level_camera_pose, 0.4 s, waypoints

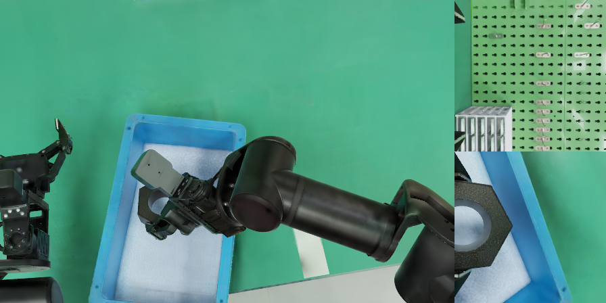R -116 988 324, -48 83 28, 50 0 87, 86. L -336 826 425, -13 -9 99, 99 0 13, 105. Camera 1089, 0 92 40, 100 0 0
R471747331452583528550500587086 L416706356487491599599500513105

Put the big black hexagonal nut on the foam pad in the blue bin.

R470755330452583527550500587045
